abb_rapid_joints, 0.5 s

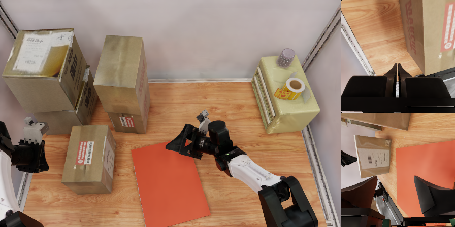R joints 24 104 57 14 -35 50, 363 -16 118, 40 80 -45, 12 -53 -84, 88. L joints 31 91 83 -71 22 39, 277 419 171, 34 -23 -91, -21 -96 17, 1. Camera -6 -5 1027, 49 1 -87, 0 -100 -1
T_ROB_R: MoveAbsJ [24.2,103.6,57.3,13.7,-34.9,49.8], vmax, fine, tool0;
T_ROB_R: g_MoveTo 87.6;
T_ROB_L: MoveAbsJ [31.5,91.4,83.5,-71.4,22.4,39.2], vmax, fine, tool0;
T_ROB_L: g_MoveTo 0.6;

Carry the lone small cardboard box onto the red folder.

T_ROB_R: MoveAbsJ [32.8,111.7,56.1,39.7,-30.1,69.8], vmax, fine, tool0;
T_ROB_L: MoveAbsJ [30.9,98.5,86.1,-67.5,27.1,31.8], vmax, fine, tool0;
T_ROB_L: g_MoveTo 0.2;
